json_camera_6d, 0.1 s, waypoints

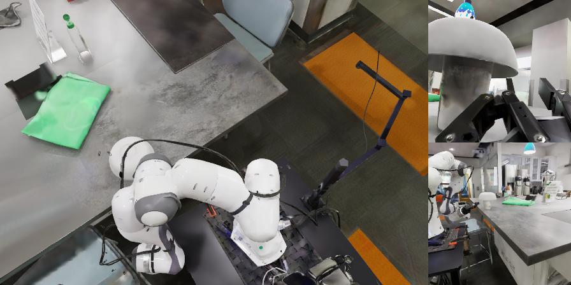R -225 138 1321, 0 -100 -4, 99 1 -14, 37. Camera 1305, -1 -45 -89
{"arm": {"position": [-0.225, 0.138, 1.321], "rotation": [-0.143, 0.037, -0.989, 0.990, 0.009, -0.143], "gripper": 0.037}}

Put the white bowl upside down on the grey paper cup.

{"arm": {"position": [-0.225, 0.136, 1.323], "rotation": [-0.146, 0.031, -0.989, 0.989, 0.013, -0.146], "gripper": 0.036}}
